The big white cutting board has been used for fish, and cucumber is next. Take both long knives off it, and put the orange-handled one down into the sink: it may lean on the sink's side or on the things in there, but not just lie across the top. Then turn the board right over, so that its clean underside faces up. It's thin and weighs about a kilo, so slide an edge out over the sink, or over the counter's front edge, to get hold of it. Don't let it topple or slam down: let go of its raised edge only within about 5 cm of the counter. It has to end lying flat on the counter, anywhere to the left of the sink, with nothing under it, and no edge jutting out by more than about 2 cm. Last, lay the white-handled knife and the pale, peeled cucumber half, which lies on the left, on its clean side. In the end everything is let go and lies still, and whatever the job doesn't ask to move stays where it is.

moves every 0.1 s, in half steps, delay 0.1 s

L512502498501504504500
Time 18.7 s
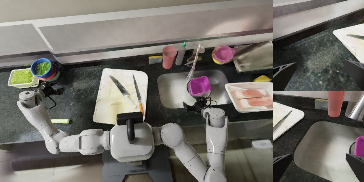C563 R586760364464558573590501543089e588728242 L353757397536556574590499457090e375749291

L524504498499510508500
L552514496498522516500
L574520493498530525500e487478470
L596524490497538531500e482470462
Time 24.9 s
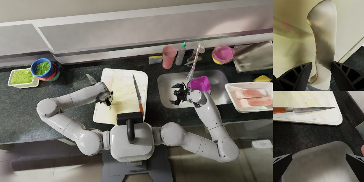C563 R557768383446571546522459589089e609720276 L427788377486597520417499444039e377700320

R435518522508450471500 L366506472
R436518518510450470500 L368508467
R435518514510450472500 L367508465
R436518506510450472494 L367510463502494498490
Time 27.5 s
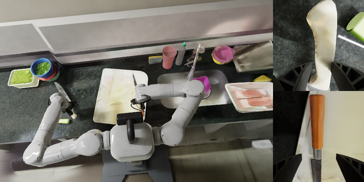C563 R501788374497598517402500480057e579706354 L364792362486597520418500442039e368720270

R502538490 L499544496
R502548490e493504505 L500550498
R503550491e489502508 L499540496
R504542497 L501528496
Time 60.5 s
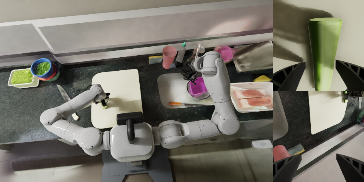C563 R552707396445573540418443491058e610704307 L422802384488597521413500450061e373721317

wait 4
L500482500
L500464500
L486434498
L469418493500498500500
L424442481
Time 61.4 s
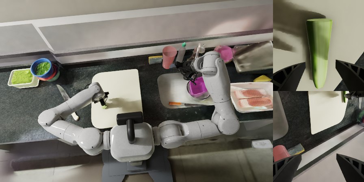C563 R552707396445573540418443491058e610704307 L420794382488597520413499450061e372719313

L391476472504494499500
L368496457502490500500
L370500453500492500500
L371502449500492500500
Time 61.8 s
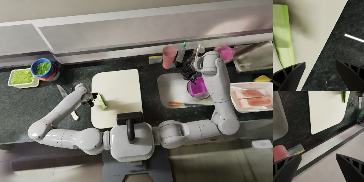C563 R552707396445573540418443491058e610704307 L399789376488597521415500448061e367715296

L371504447500490500500
L374506444498490500500
L379506446498492500500
L411504461500494502500
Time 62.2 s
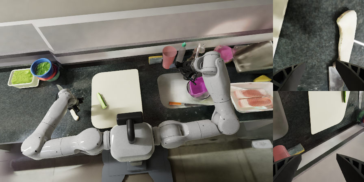C563 R552707396445573540418443491058e610704307 L374789366487597520417500445061e366713277

L441502472500494502500
L476500487
L489500496
hold
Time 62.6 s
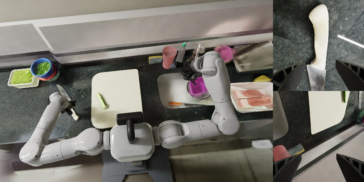C563 R552707396445573540418443491058e610704307 L364790362486597520418500442061e367713271

hold
L498512502
L494524503
L494540503500502500500
L494548503
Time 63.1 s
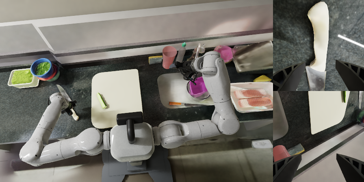C563 R552707396445573540418443491058e610704307 L363793362486597520418500443061e367713271

L498548500
L502544500
L502532500
L502520498
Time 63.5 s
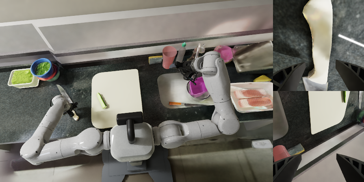C563 R552707396445573540418443491058e610704307 L362802363486597521418500443061e367713273

L502508500500502500460
L502504500500502498460
L502500500500500498460
L500500500498500500462
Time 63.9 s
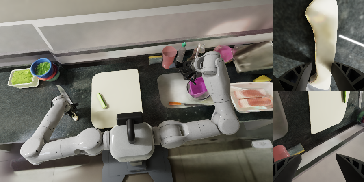C563 R552707396445573540418443491058e610704307 L363803362487597521417500444039e367713274

L500500500498500500462
L502500502500500500462
hold
hold
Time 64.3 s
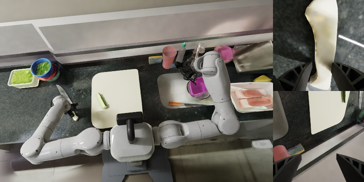C563 R552707396445573540418443491058e610704307 L362803362486597520418500443039e367713274

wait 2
L500482500
L500464500
L505428507502502502490
L514404512
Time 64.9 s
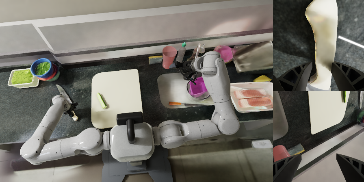C563 R552707396445573540418443491058e610704307 L363799361487597518417499444039e367713274

L557426528504510501490
L592460537504516501490
L623486540502522500490
L626490544502522500490
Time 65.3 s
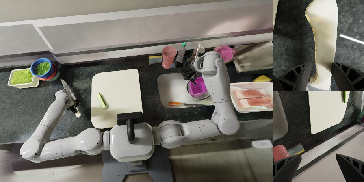C563 R552707396445573540418443491058e610704307 L377788366488597520414499450039e366713277

L631494539502524500490
L633496537502524500490
L636496528502522500490
L635496524502522500490
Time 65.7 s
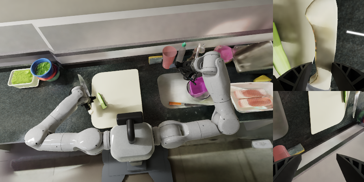C563 R552707396445573540418443491058e610704307 L403788372491597522407500463039e366715292

L636498516502524500490e521528598
L637498512502524500490e531530600
L642506503500524498490
L640504501500524500490
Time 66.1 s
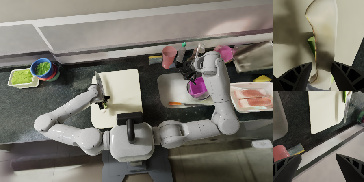C563 R552707396445573540418443491058e610704307 L430788375495597523403500477039e371720311

L623508500500522500490
L609512502502520500490
L563530503502510500490e536492551
L526544500e518484526
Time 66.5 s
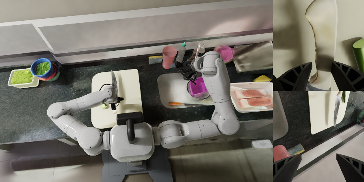C563 R552707396445573540418443491058e610704307 L453791374498597524401501490039e380723328

L497544507
L499542506
L500534502
L500524500e505488509
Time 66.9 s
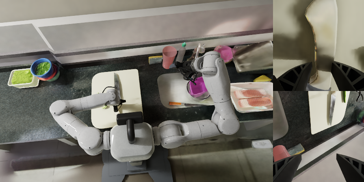C563 R552707396445573540418443491058e610704307 L454800374498597524400500491039e382722331

L501510504500500500524e503482508
L497498509502500502523
L499496506502500502520
L499498504
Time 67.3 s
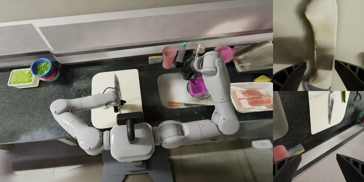C563 R552707396445573540418443491058e610704307 L454802374498597524400500491059e383721332

hold
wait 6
L500482500
L500466500
L497426507
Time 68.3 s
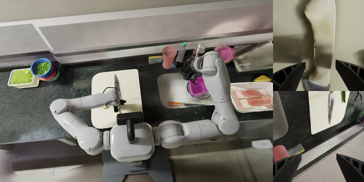C563 R552707396445573540418443491058e610704307 L454800375497597524400500491061e383719332

L493396509e491436491
L482384531e490426485
L468388545
L470418541
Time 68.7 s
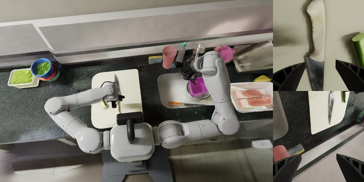C563 R552707396445573540418443491058e610704307 L452781377498597523400500492061e382710330

L480446529
L490476512e499470492
L497490505e499476494
L496498501
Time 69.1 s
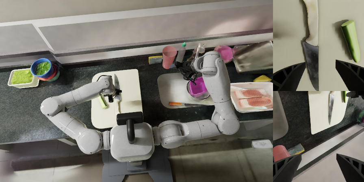C563 R552707396445573540418443491058e610704307 L449772382498597524400500491061e381704328

L500500500
hold
hold
hold
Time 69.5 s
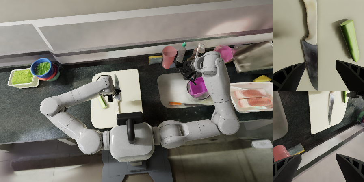C563 R552707396445573540418443491058e610704307 L448772382497597525400500491061e381703328

hold
hold
hold
hold
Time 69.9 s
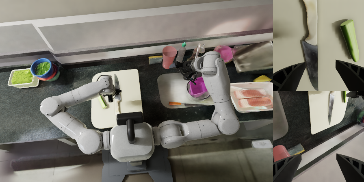C563 R552707396445573540418443491058e610704307 L448772382498597525400500491061e381703328

hold
hold
hold
hold
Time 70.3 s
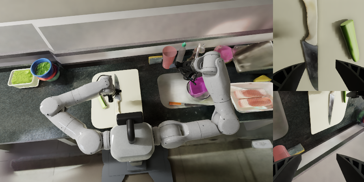C563 R552707396445573540418443491058e610704307 L448772382498597524400500491061e381703328

done
